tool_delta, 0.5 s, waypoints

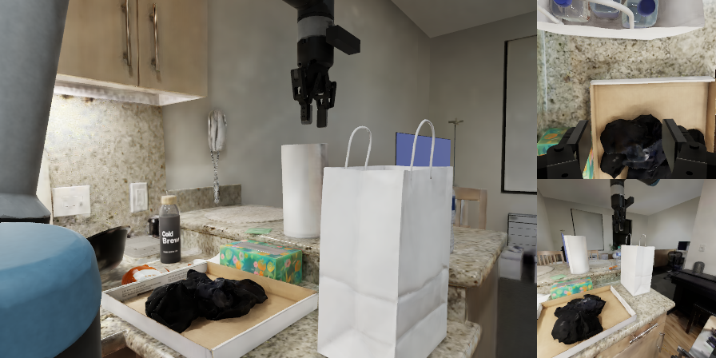R 96 -77 717, -2 100 -6, -65 -6 -76, 49. Camera 361, 0 7 100, 100 1 0

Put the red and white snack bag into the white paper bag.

R313525611484490482536
